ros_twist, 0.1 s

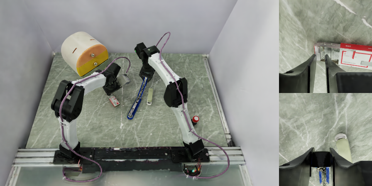R 444 -85 88, 24 -13 -96, -44 -90 2, 27. L 381 144 32, 32 -11 -94, -82 -53 -22, 15. Camera -186 4 948, 52 -4 -85, -2 -100 4

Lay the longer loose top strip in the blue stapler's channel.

right_twist: {linear: {x: 0.000, y: 0.000, z: 0.000}, angular: {x: 0.00, y: 0.00, z: 0.00}}
right_gripper: {position: 0.023}
left_twist: {linear: {x: -0.004, y: 0.001, z: -0.025}, angular: {x: 0.02, y: 0.04, z: -0.02}}
left_gripper: {position: 0.015}
